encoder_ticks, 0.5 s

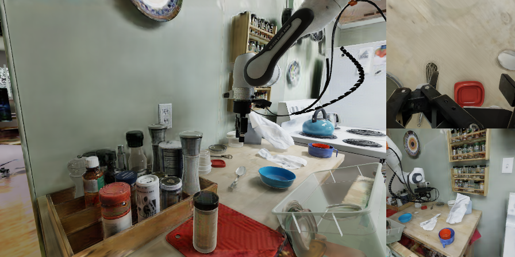R joints 8 8 4 -134 1 143 -35, 505 113 110, 0 3 -100, -70 71 2, 79. Camera 54 784 307, 73 -65 -19, -66 -75 1
2144,2137,2091,524,2064,3676,1655,79

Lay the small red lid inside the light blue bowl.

2195,2259,2110,658,2011,3655,1711,85
